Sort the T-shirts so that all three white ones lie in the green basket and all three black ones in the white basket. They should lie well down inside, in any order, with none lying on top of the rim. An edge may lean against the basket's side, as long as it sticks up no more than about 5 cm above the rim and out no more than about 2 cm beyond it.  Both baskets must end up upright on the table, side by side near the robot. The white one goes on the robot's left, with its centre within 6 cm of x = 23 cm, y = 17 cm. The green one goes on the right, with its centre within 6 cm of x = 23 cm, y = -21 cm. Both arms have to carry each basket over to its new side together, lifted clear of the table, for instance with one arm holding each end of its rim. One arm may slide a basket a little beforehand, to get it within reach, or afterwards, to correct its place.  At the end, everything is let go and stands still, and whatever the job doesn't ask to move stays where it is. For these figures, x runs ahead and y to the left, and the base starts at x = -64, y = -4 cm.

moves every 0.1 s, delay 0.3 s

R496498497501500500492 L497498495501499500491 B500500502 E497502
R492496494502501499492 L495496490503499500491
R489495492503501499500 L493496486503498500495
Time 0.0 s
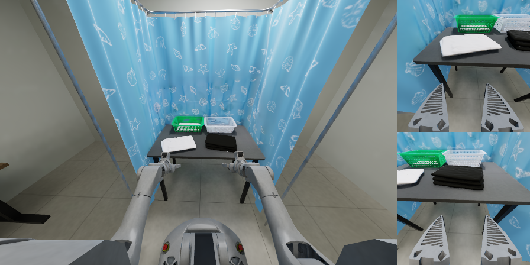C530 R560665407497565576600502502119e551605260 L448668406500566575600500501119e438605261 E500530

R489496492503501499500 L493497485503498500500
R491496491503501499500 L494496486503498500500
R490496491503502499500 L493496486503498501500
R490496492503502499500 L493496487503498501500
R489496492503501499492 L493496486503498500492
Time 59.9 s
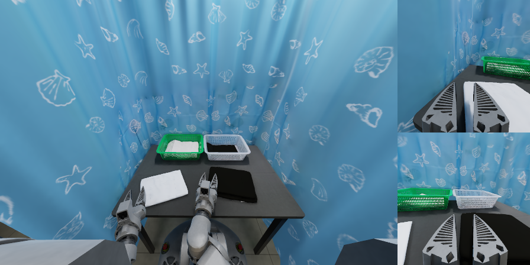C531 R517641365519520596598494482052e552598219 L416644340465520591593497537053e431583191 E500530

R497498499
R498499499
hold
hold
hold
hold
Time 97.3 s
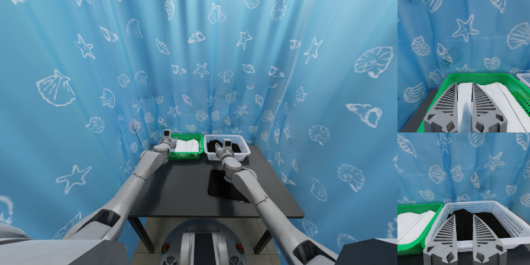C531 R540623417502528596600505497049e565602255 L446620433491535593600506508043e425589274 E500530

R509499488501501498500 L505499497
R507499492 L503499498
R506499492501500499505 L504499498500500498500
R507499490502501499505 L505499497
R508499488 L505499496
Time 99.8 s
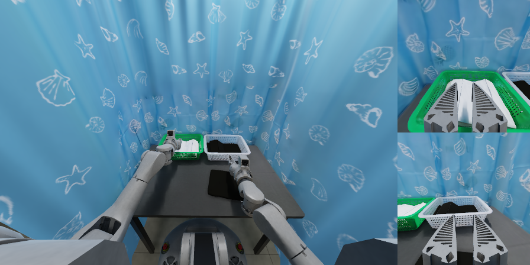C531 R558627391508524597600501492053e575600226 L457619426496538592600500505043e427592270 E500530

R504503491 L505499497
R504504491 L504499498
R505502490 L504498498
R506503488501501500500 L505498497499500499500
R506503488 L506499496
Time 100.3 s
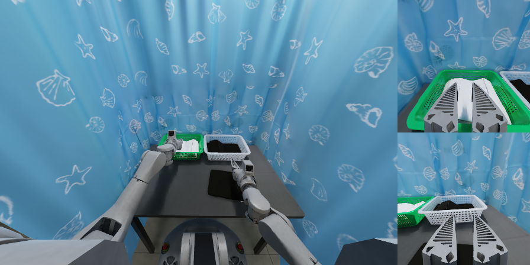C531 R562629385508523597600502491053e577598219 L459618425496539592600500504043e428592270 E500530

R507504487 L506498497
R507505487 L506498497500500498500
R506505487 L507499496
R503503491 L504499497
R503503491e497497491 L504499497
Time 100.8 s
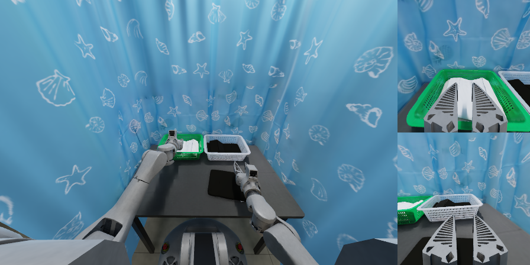C531 R565631379509523597599502490053e579597214 L461618424497540592600499504043e429593270 E500530

R505503490501501500500 L505499497499501499500
R506505487 L506499497
R506505487 L505498497
R507505487 L506497497
R506505487 L506499496500500499500
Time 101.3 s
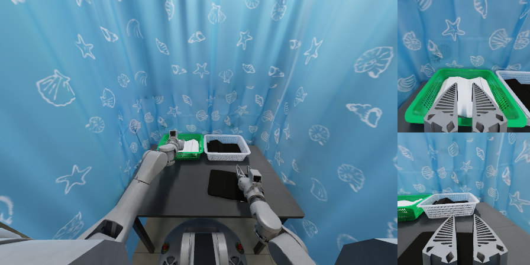C531 R568633374510522597599502489053e579595210 L463618422498541591600498503043e429593269 E500530

R506506487501500500500 L507499496499501498500
R503504491 L505499497
R504504491 L504498498
R505503489 L505498498
R506505487 L505499497
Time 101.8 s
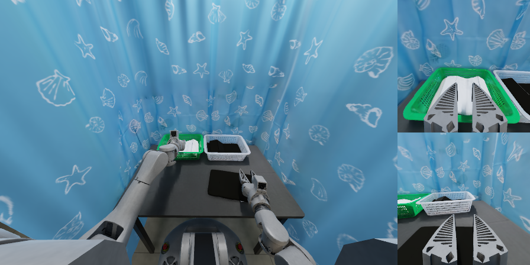C531 R571636369511522597599503488053e580592205 L465618421499542591600496503043e430594268 E500530

R505505487501501500500 L506499496
R505505487 L507499496499501499500
R505505487 L507499496
R505505488 L505498497
R504503491 L503498498
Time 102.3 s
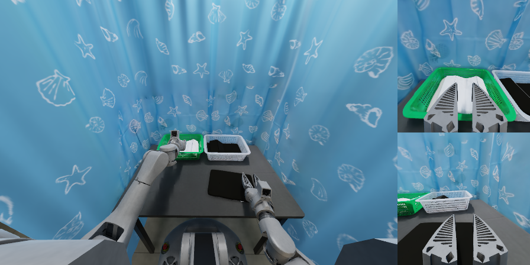C531 R574638363511521597599503488053e580590202 L467617420500542591600496502043e431594268 E500530

R503503492 L504499498
R503503492 L505499498500500499500
R504503491 L505499497
R503503492 L505499497
R503503493 L505499498499501499500
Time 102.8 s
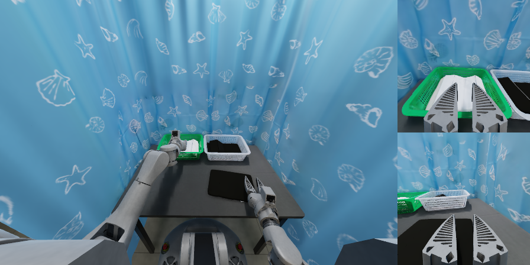C531 R577640358512521597599503487053e581588198 L468617419500542591600495502043e432595268 E500530

R502502494501500500500 L504499498
R502502494 L503497499
R501502495 L503496500
R501501495 L503498499
R501501496 L503498499
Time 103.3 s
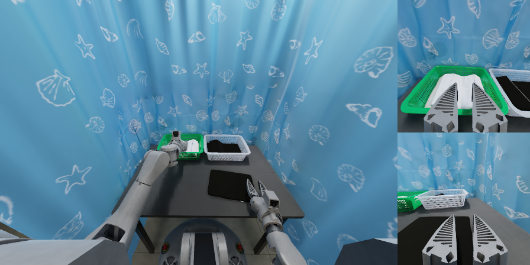C531 R579641355512520597599503487053e581587197 L470617418501543590600495502043e432595267 E500530

R501501496 L503498499
R501501496 L503499499
R502501495501501500500 L504499498
R502501495 L504499498500500499500
R501501496 L503499498
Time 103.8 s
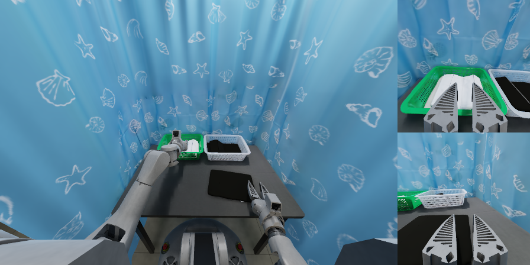C531 R580642353512520597599503487053e581586195 L470617417501543590600494502043e432595267 E500530

R500502496 L503499499
R500502495 L503499499
R500501496 L503499499
R499499498 L503499499
L502499499
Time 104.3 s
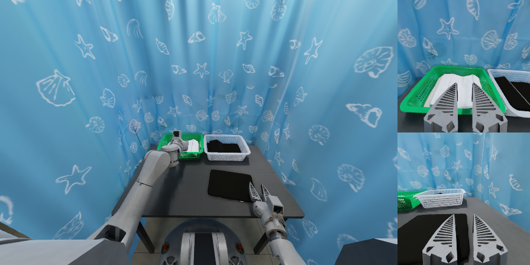C531 R581643351514520597599504485053e581585195 L471617417501543590600494502043e433595267 E500530

R499498500 L502499499
R499498501
R498498501
R499498501
hold
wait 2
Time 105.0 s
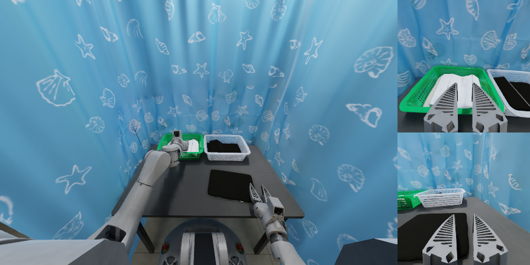C531 R581644350513520597599504486053e581585195 L472616417501543590600493502043e433595267 E500530

R501510506501500503500
R503521511501500506500
R503516509500501505500
R502513509501501504493
R501516509501501505493
R501516509501501505500
R500509506501500504500
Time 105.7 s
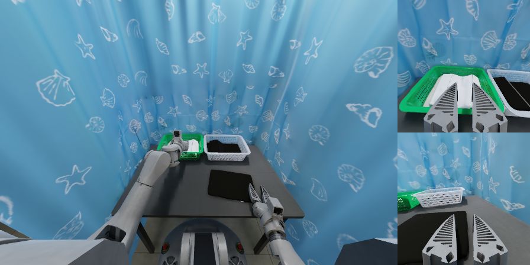C531 R583650354512519597599509486051e579589199 L472616417501543590600493502043e433595267 E500530

R499508503
R499509501
R498506501
R498502501499500501460
R498502500499500501460
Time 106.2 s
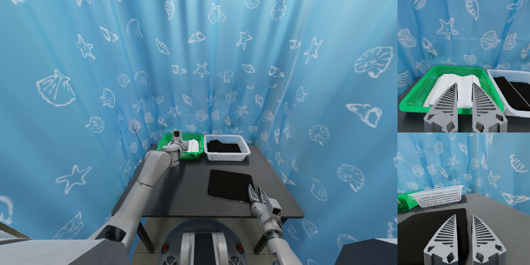C531 R583655356512519598598514486046e577591203 L472616417501543590600493502043e433595267 E500530

R499503499499500500474
R499503498499500500491
R499503498499500500492
R499503498499500500492
R499503499
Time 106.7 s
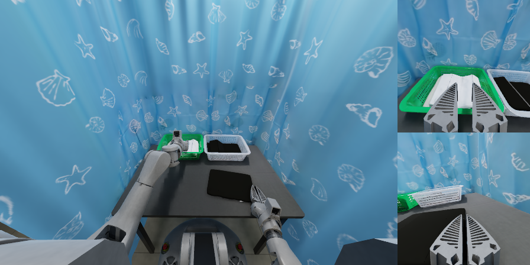C531 R583655356512519598598514486010e577592203 L472616417501543590600493502043e433595267 E500530

R499502499
R499495499
R499487499
R500488500
R503493501
R503497501
R503497501
R503497501
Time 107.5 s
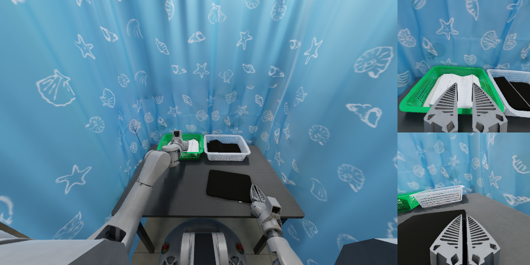C531 R582653356511520597598514486010e578590202 L472616417501543590600493502043e433595267 E500530

R503497501
R503497501
R502497501
R501498501
hold
R490481503500500497492
R479462505500500493492
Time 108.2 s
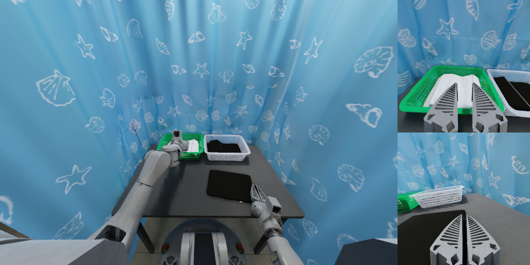C531 R583652356511520597598514486010e579590201 L472616417501543590600493502043e433595267 E500530

R469455506499499492492
R467458505498499493492
R465459506499499495492
R464459506500499496492
R463460507
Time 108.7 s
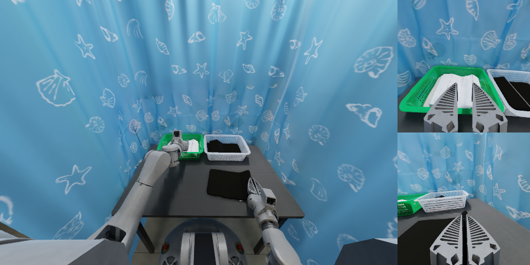C531 R574636358514519597599504485010e578589198 L472616417501543590600493502043e433595267 E500530

R463459509501498499492
R463459510
R463459510e481507508
R463458510502499500492e478508510
R464458511502498500492
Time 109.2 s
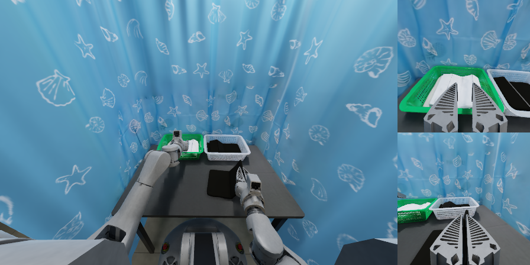C531 R555617361512519597599501487010e574589198 L472616417501543590600493502043e433595267 E500530

R464458511
R464457511
R466455511502499500492
R468454510503498500492
R476449508504497500492
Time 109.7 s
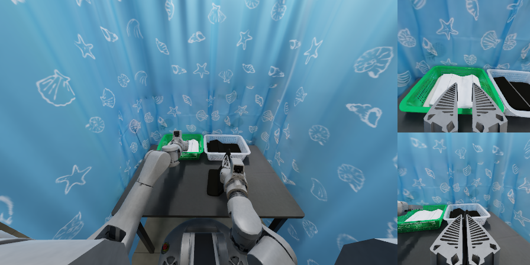C531 R538601364510518598599500490010e566593203 L472616417501543590600493502043e433595267 E500530

R484445506504497500492
R492442504504496499492
R497441502505495499492
R500440501505494500492
R500441500505494500492
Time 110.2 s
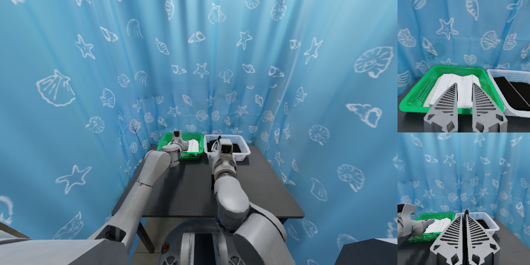C531 R525579367505515599600501495010e557597214 L472616417501543590600493502043e433595267 E500530

R500462500504497500492e490503521
R499483500e494500506
R499497500
hold
hold
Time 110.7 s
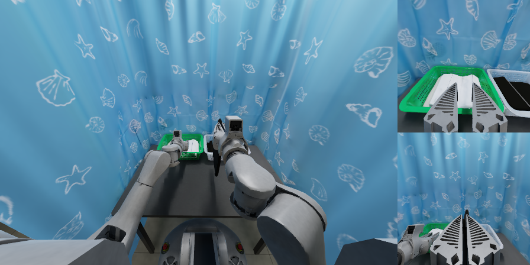C531 R525556367498508600600500502009e553600226 L472616417501543590600493502043e433595267 E500530

hold
hold
hold
hold
hold
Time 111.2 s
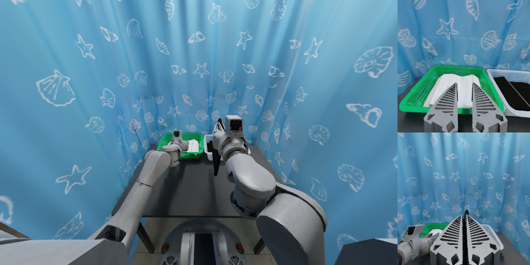C531 R525556367498508600600500502009e553600225 L472616417501543590600493502043e433595267 E500530

hold
hold
hold
hold
hold
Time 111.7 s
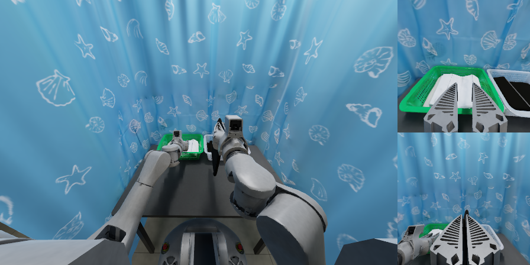C531 R525556367497508600600500503009e553600225 L472616417501543590600493502043e433595267 E500530

hold
hold
hold
hold
hold
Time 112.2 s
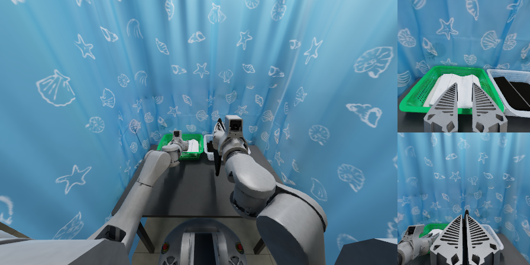C531 R525556367497508600600500503009e553600225 L472616417501543590600493502043e433595267 E500530

hold
hold
hold
hold
hold
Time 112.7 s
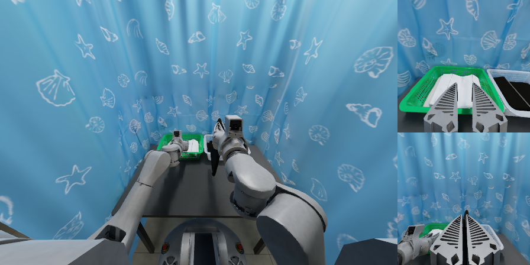C531 R525556367497508600600500503009e553600225 L472616417501543590600493502043e433595267 E500530

hold
hold
hold
hold
hold
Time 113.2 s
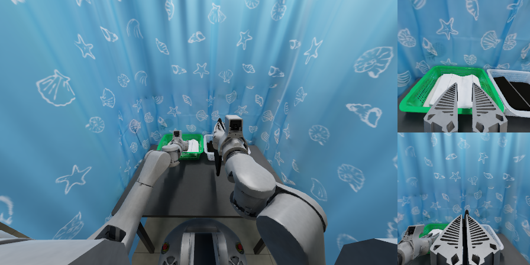C531 R525556367497508600600500503009e553600225 L472616417501543590600493502043e433595267 E500530

hold
hold
hold
hold
hold
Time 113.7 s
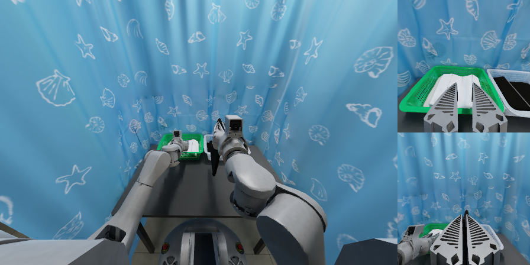C531 R525556367497508600600500503009e553600225 L472616417501543590600493502043e433595267 E500530

hold
hold
hold
hold
hold
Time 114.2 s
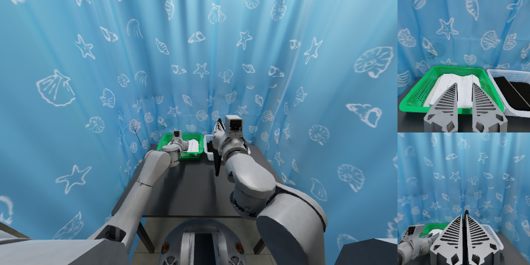C531 R525556367497508600600500503009e551600228 L472616417501543590600493502043e433595267 E500530

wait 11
R499500515
R498500530499500500492
R498499536
R497497536499500501492
R497498537
R497497536499500500492
R497497536
R497497537499499500492
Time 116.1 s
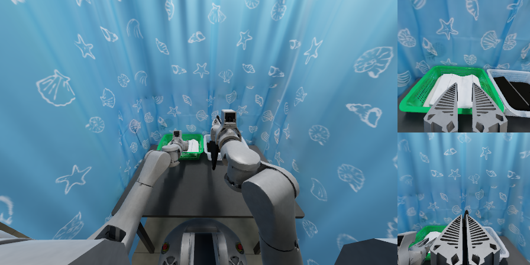C531 R523556383498510599600500502009e545599241 L472616417501543590600493502043e433595267 E500530

R497497536
R497496536499500501492
R497496537
R497495537
R497496537500500500492
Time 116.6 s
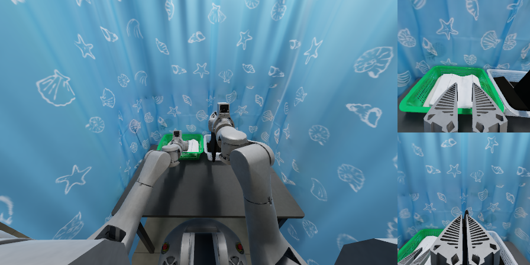C531 R522557399497513599600499503009e540596255 L472616417501543590600493502043e433595267 E500530

R497496537499500500492
R497495536
R497494537e504488532
R497495538499500501492e506487533
R502495537
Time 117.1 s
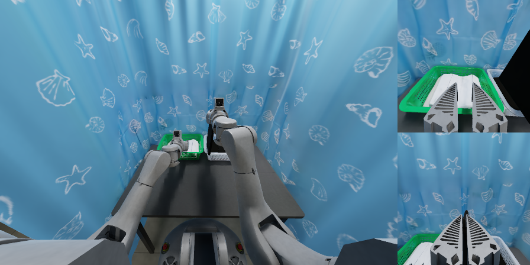C531 R520557419498515599600499502009e537591271 L472616417501543590600493502043e433595267 E500530

R497506530499500500492
R491519523
R491523517499500501492
R496527511498500501492
R500532507498500500492e512506499
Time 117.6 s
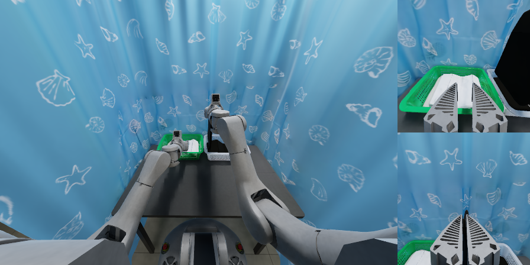C531 R518559433497517599600499503009e538586282 L472616417501543590600493502043e433595267 E500530

R502534504498500500492e515508498
R515532502498501499492
R524530500498501499492
R528530499497500499492
R529530499
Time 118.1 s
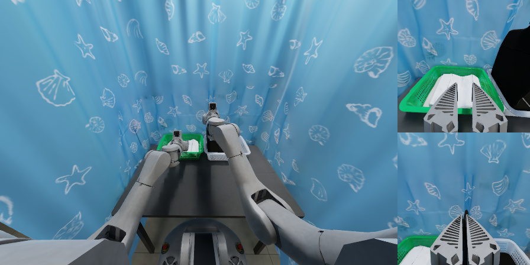C531 R516572438497519598600499503009e541588281 L472616417501543590600493502043e433595267 E500530

R530528499498501499492
R529528499
R528529499498500499492
R530530498497500499492
R530529498
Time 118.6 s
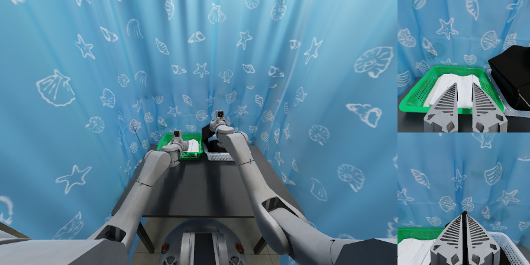C531 R529585438498522597600497503009e549592279 L472616417501543590600493502043e433595267 E500530

R529528499498501499492
R530529499
R529528499498500499492
R529528498498500499492
R530528498498501499492
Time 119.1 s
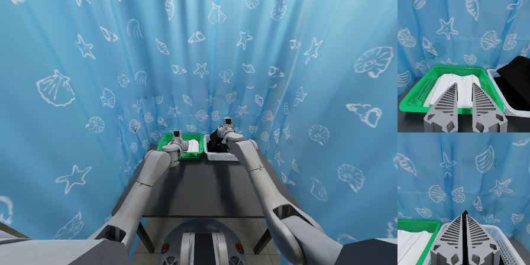C531 R542597438498525597600495503009e556595276 L472616417501543590600493502043e433595267 E500530

R530528498498501499492
R529528498498500499492
R531528498498500499492
R530528498498501499492
R530528498498501499492
